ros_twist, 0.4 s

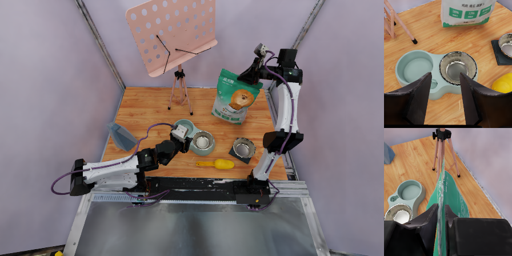R 434 -205 405, 42 88 -23, 90 -43 1, 9. L 195 49 232, 82 -52 -21, -54 -84 -1, 44. Camera -177 9 941, 51 2 -86, 2 -100 -1

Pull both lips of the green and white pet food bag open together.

right_twist: {linear: {x: 0.002, y: 0.001, z: -0.043}, angular: {x: 0.00, y: 0.00, z: 0.00}}
right_gripper: {position: 0.000}
left_twist: {linear: {x: 0.000, y: 0.000, z: 0.000}, angular: {x: 0.00, y: 0.00, z: 0.00}}
left_gripper: {position: 0.043}
